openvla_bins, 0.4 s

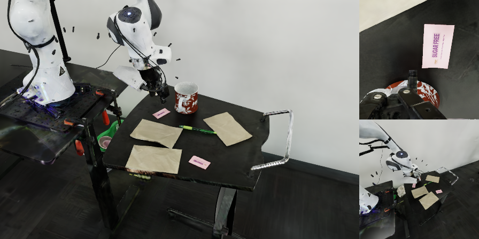R -79 -81 1106, 19 65 74, -67 -46 58, 62. Camera 705, 0 -78 -63

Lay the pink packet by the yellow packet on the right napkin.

127 136 131 123 126 133 179
